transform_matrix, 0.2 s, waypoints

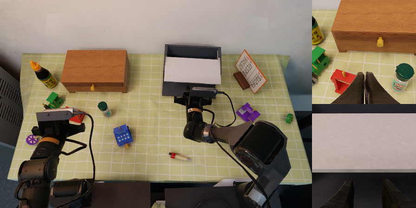R 391 -111 110, 93 -5 -37, -5 -100 0, 26. L 218 317 246, 82 11 -55, 10 -99 -5, 0. Camera -13 19 861, 40 2 -91, 2 -100 -1
right matrix: 0.367 -0.051 0.929 0.391 -0.021 -0.999 -0.046 -0.111 0.930 -0.003 -0.368 0.110; gripper: 0.026
left matrix: 0.557 0.098 0.824 0.218 0.010 -0.994 0.112 0.317 0.830 -0.054 -0.555 0.246; gripper: 0.000

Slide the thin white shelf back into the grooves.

right matrix: 0.372 -0.059 0.926 0.395 -0.040 -0.998 -0.048 -0.111 0.927 -0.020 -0.373 0.110; gripper: 0.025
left matrix: 0.567 0.097 0.818 0.218 0.007 -0.994 0.113 0.317 0.824 -0.058 -0.564 0.246
